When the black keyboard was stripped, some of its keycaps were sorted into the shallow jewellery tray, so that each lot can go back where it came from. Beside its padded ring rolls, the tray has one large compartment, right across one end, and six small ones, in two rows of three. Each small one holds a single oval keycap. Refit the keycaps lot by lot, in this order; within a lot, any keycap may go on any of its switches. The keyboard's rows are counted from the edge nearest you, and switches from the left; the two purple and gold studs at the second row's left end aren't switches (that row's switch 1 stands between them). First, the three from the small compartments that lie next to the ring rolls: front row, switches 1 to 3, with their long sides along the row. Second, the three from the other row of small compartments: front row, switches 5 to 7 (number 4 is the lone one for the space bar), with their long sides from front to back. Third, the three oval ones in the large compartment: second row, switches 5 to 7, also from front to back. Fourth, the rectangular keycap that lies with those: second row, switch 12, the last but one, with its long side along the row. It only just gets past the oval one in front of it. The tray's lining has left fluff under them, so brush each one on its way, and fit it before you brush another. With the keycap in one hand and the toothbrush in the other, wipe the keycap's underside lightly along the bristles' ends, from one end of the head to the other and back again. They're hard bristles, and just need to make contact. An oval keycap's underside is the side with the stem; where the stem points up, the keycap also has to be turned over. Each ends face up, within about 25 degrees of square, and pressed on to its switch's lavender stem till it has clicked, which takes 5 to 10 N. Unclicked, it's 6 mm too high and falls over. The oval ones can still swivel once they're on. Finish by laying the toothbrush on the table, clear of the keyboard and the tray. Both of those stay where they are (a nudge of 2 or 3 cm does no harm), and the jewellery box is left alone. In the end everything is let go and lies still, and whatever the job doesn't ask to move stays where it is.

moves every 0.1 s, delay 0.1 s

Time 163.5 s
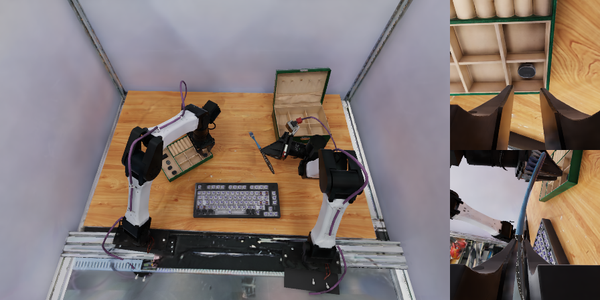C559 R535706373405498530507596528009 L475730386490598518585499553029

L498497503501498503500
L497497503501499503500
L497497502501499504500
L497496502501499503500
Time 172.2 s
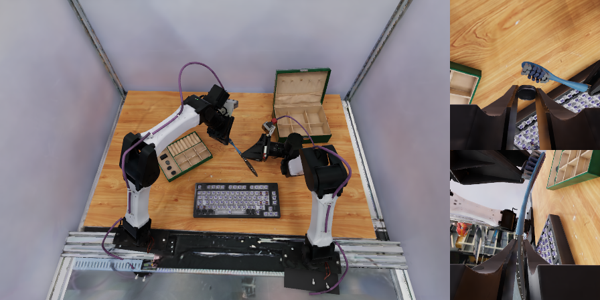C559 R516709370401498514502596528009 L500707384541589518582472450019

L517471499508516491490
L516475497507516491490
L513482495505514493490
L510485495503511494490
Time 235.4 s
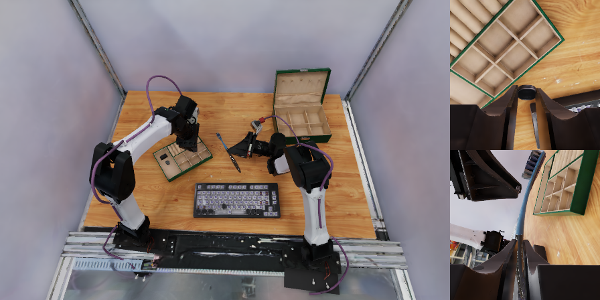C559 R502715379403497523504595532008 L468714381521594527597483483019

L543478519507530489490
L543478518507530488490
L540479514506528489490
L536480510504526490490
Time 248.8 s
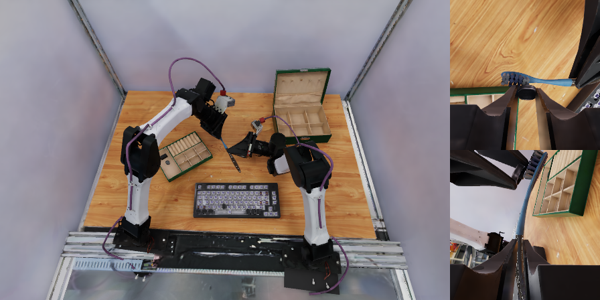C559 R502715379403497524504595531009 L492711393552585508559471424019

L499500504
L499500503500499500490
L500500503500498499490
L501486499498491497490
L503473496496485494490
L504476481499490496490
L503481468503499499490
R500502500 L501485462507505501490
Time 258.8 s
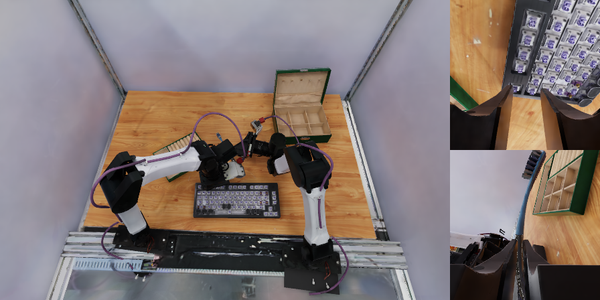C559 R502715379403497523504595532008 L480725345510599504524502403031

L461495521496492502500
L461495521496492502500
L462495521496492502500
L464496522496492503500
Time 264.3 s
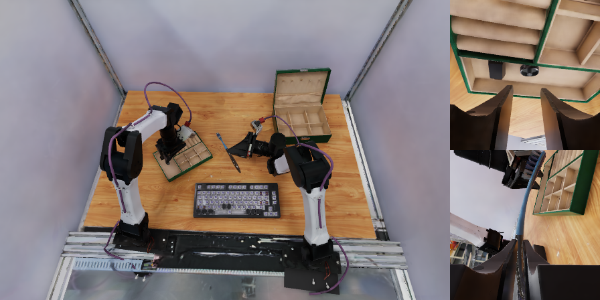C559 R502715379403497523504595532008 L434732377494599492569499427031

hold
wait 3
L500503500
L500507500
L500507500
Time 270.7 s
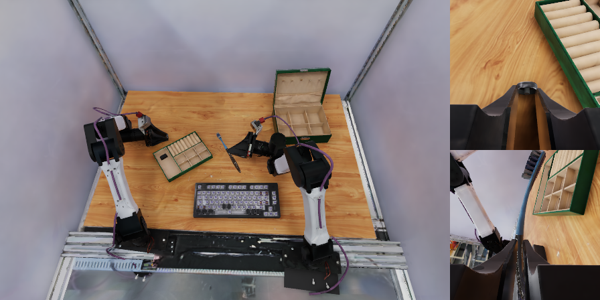C559 R502715379403497523504595532008 L431735410595519524525497403019

L498498503502499498490
L498497503502499498490
L498497503502499498490
L498498503
L498498503
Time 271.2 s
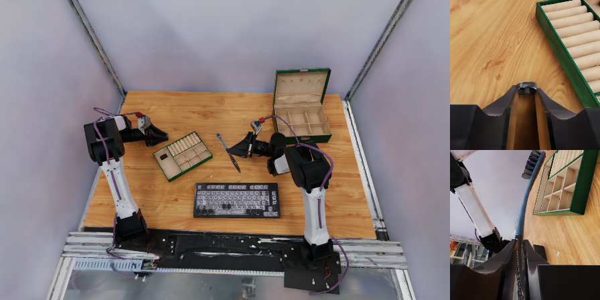C559 R502715379403497523504595532008 L431735410595518524525498403019

L499498502
L500498500
L500498500
L500498500
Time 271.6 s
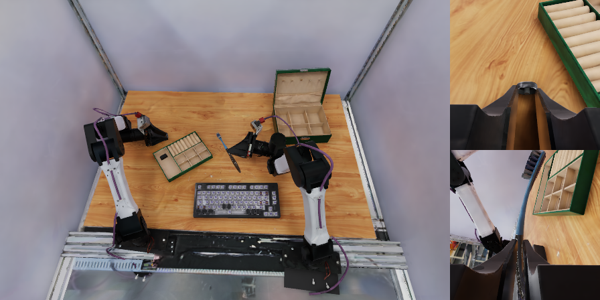C559 R502715379403497523504595532008 L431735411595517525525498403019

L500498500
L500498500
L500498500
L501498500
L501498500
L500498500
hold
L501498500500500499524
L500498500500500500524
L500498501501500500522
L500499501
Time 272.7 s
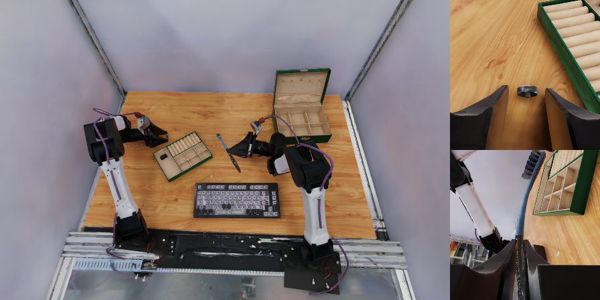C559 R502715379403497523504595532008 L431735411595517525525497403041

hold
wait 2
L501492501500500503500
L501486501499500507500
L501480501498500510500
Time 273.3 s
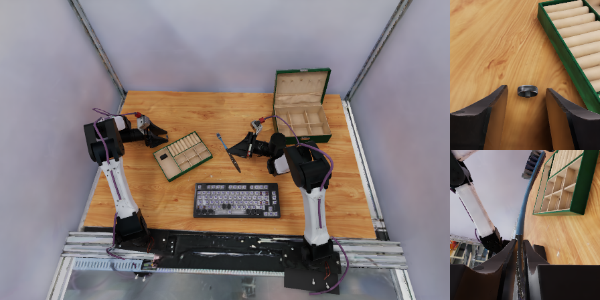C559 R502715379403497523504595532008 L431735411595517525526497403042

L502474500497500513500
L503480500496500519500
L505491499493500524500
L506502497491500528500
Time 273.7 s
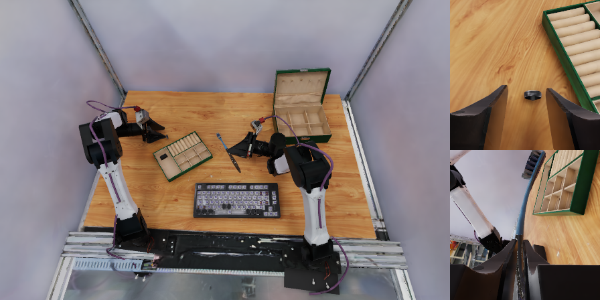C559 R502715379403497523504595532008 L429728412593527526527499404042

L506508498490500530500
L504510498490500531500
L500508499491499532500
L498504501492498533500
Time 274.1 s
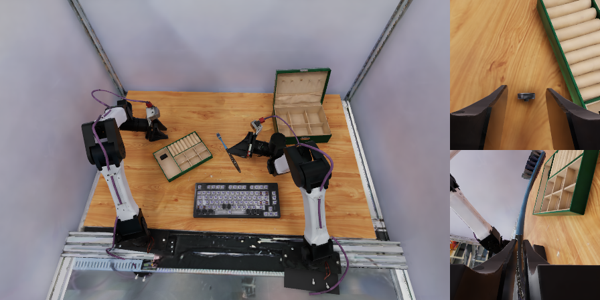C559 R502715379403497523504595532008 L432730411584550520525496403042

L496498502494498533500
L496495502494498533500
L495494501494497533500
L494495500493497534500
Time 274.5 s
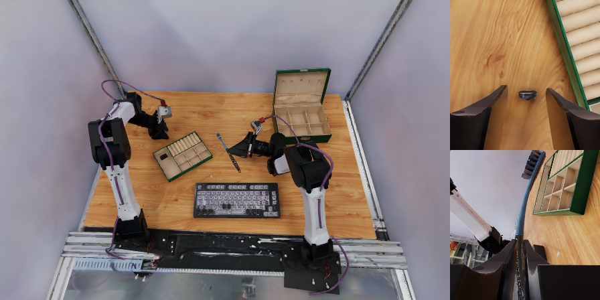C559 R502715379403497523504595532008 L433732412568572514524496403042

L494496498493496534500
L493497498493496534500
L492500498492496533500
L491506497492496530500
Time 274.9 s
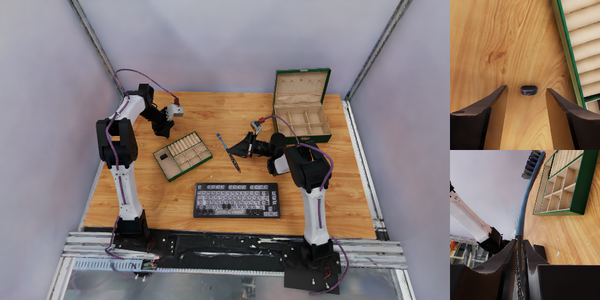C559 R502715379403497523504595532008 L434730412545589509524498403042

L490514496492496526500
L489521492491496524500
L490519493493496521500
L492512497496496516500
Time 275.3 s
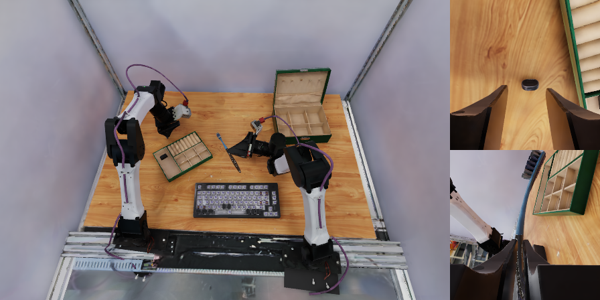C559 R502715379403497523504595532008 L433732412526596504525497403042

L494506499498497512500
L495503501500497508500
L496503501500498507500
L497505500500498506500
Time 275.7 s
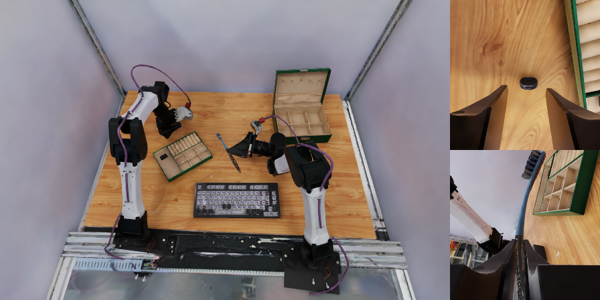C559 R502715379403497523504595532008 L432733411519598502526497403042

L497505500500498506500
L498505500499499504500
L499504499499499503500
L500504499
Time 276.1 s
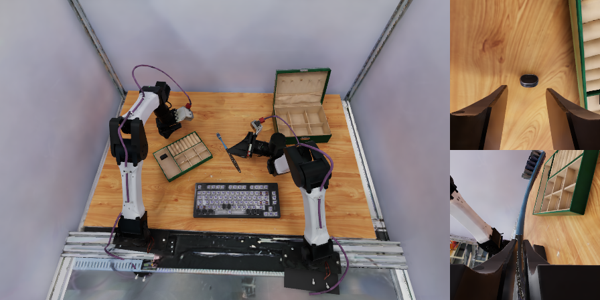C559 R502715379403497523504595532008 L431733411515599502527497404042

hold
hold
hold
hold
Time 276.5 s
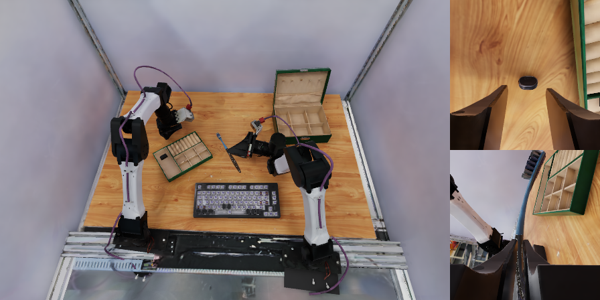C559 R502715379403497523504595532008 L431734411514599501528497404042

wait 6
L500502499
L499505499
L498508498
L498508498
L498509499
L499508501
L499509501
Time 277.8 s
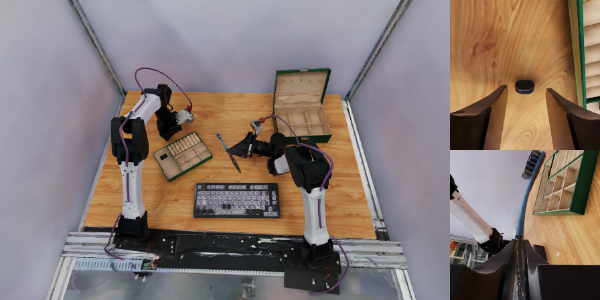C559 R502715379403497523504595532008 L431736410514599500528496404042

L499507501
L499505501
L500503501
L500503501
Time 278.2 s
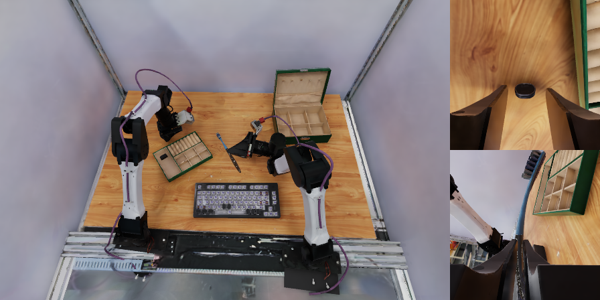C559 R502715379403497523504595532008 L431738410514599500528496404042

L499503500
L499503500
L499502500
hold
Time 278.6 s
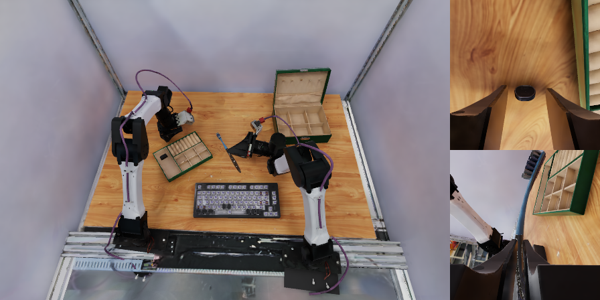C559 R502715379403497523504595532008 L431738410514599500528496404042

hold
hold
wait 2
L501499501501501499460
L501499501501501499460
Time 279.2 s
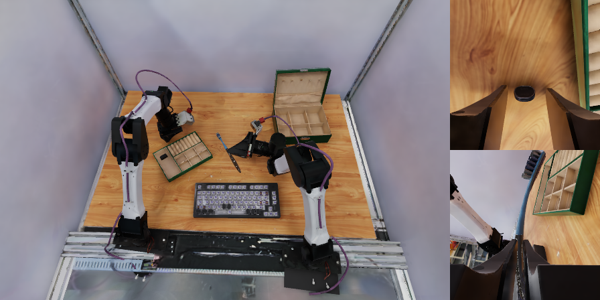C559 R502715379403497522504595532008 L431739410514599501528497404035

L501499499500501499473
L501499497499501500482
L500499497499500500482
L500499497499500500482
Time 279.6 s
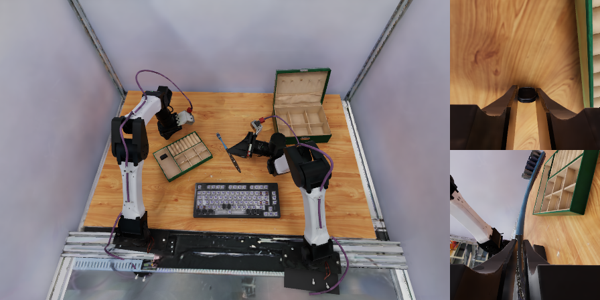C559 R502715379403497522504595532008 L431739411514599502527498404019

L500499497
L500499497
L500490498501500492490
L500480498503500485490
L499479499505500478490
L496479503508499475490
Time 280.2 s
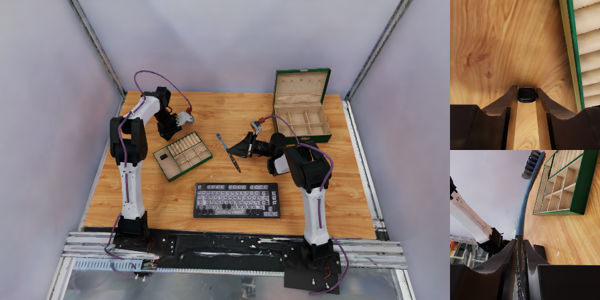C559 R502715379403497522504595532008 L432738409521598501526495404019

L497482507510499474490
L500485510511500473490
L504487512512501473490
L504487512512501472490
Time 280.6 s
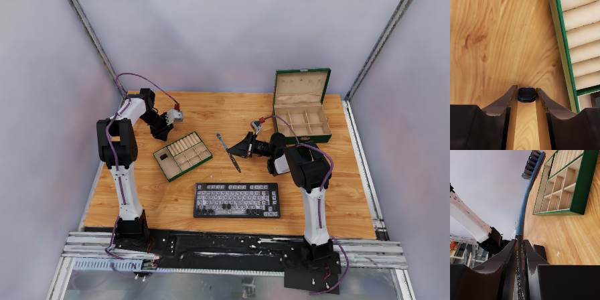C559 R502715379403497522504595532008 L430735407544590505528492404019

L503485512513501472490
L503482513514500472490
L502481513514500471490
L503480513514500471490
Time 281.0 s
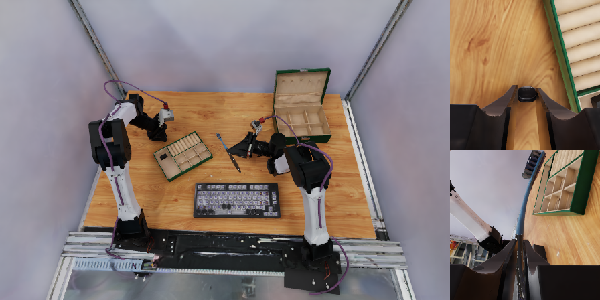C559 R502715379403497522504595532008 L431735407565575511527491404019

L503486513513501478490
L503495511510501485490
L503503508507501491490
L502507507505501495490
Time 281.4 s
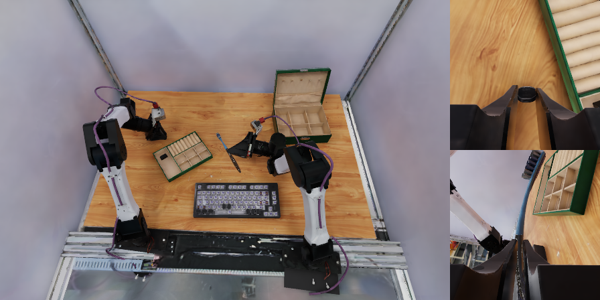C559 R502715379403497522504595532008 L431732408577561518526495404019

L500510507503500497490
L498511507502500497490
L498513506502499497490
L498514505
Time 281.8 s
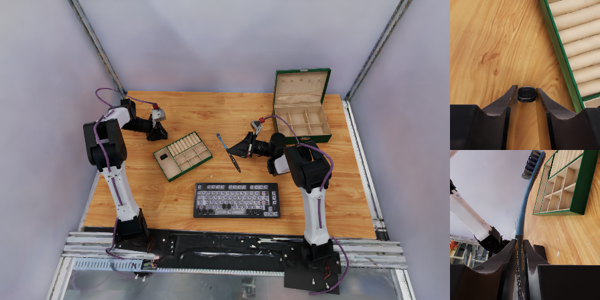C559 R502715379403497522504595532008 L432733409579559519525497403019

L498514504
L498511505
L498509505
L498509504
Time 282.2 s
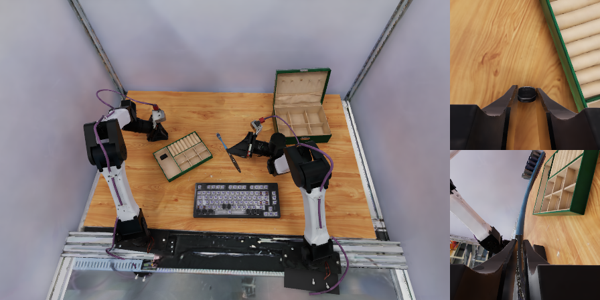C559 R502715379403497522504595532008 L432734409579558520525499403019

L498509503
L498509503
L497508503
L497505502
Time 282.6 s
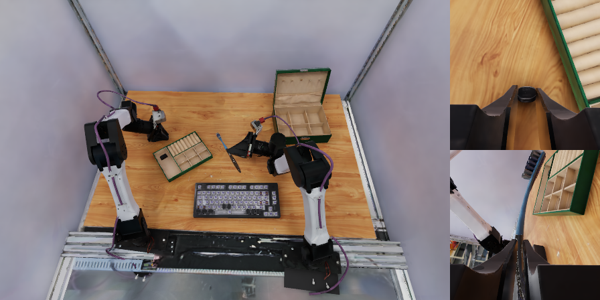C559 R502715379403497522504595532008 L432736410580557519525498403019

L497500503
L498499503
L499499502
L499499502
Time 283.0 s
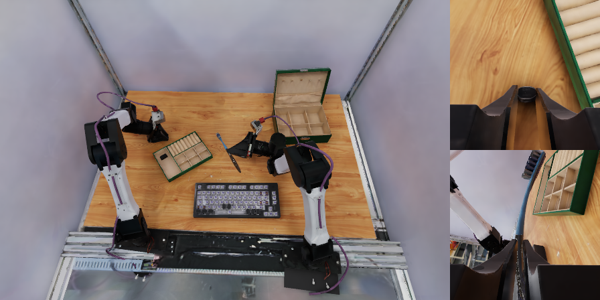C559 R502715379403497522504595532008 L432736410580556520526497403019

L499499502
L499499502
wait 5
L499500500499500501524
L500500500499500501524
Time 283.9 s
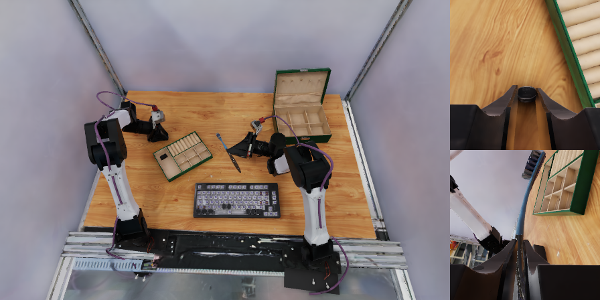C559 R502715379403497522504595532008 L432736410580556520526498403020

L500501499499500501522
L500502497
L500503497
L500503497
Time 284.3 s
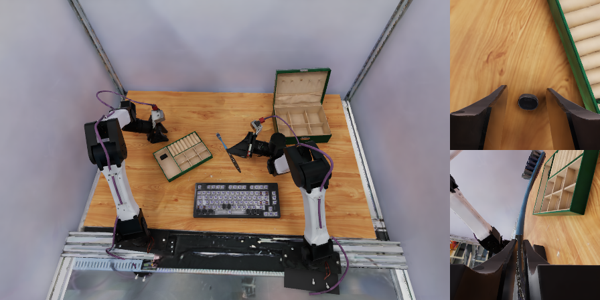C559 R502715379403497522504595532008 L431735411580556521526499403042

L500503497
L500496497499500502500
L501490498499500503500
L501484498498500504500
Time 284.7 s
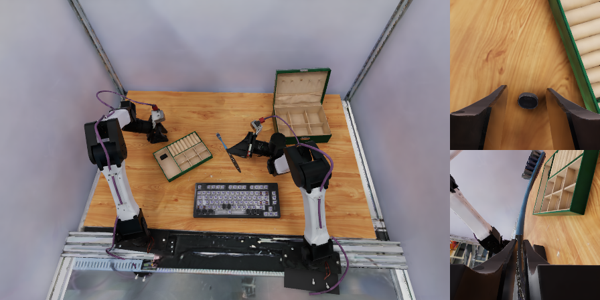C559 R502715379403497522504595532008 L431736411579557520526498404042

L501478500499501504500
L502476502500501508500
L503478502500501512500
L503483500498501518500
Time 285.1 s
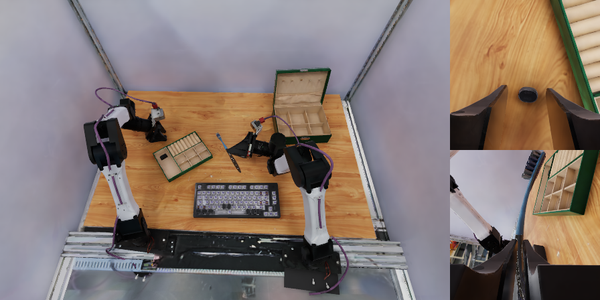C559 R502715379403497522504595532008 L430735411577561519527495404042

L505483500498502521500
L504481502498501524500
L501482502498501525500
L498486501499500523500
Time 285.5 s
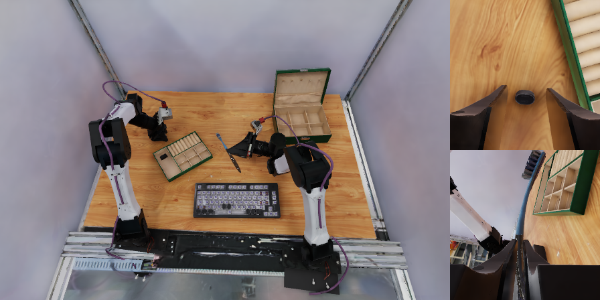C559 R502715379403497522504595532008 L431735410564575512526494404042

L496489501499500520500
L496493500500499517500
L496493502500499515500
L498492503501500510500
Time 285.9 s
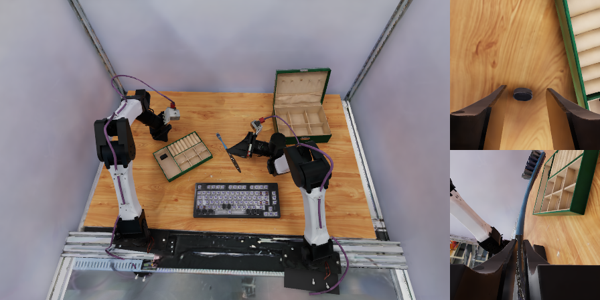C559 R502715379403497522504595532008 L430736409550586508527494404042

L500490504502500507500
L500491503503500504500
L501492502502500502500
L503492502503501501500
